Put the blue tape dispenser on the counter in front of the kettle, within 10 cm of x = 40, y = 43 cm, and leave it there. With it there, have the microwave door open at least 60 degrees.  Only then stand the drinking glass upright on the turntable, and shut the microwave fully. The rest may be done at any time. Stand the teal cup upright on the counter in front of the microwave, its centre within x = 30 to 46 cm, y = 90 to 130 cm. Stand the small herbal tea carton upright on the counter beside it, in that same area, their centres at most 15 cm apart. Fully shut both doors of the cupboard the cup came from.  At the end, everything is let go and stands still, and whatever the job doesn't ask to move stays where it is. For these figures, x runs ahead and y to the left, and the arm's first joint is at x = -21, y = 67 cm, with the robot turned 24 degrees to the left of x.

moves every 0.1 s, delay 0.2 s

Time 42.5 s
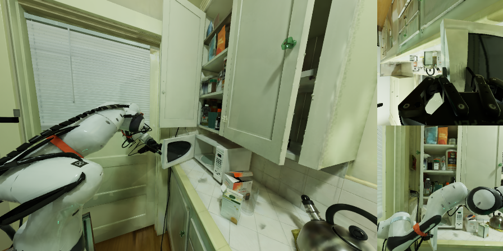C507 R453589464581539456548499588041e414514388

R503501497497502500490
R503501497
R503502497
R503502498
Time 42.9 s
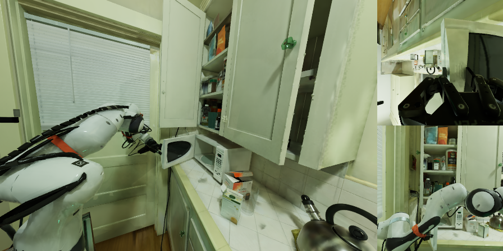C507 R453588464581537455549501587041e414516389

R502502498
R502502499
R501502499
R501502499
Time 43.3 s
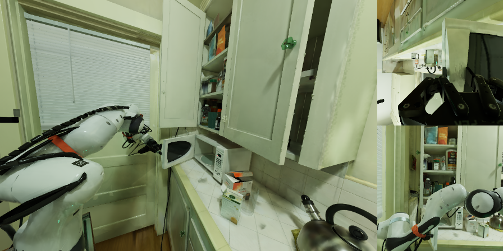C507 R454588464580537453550502587041e414516389

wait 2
R501502500501500500540
R501502500501500500540
R500502500501500500540
R500500501501499499532
R498497503502499499523
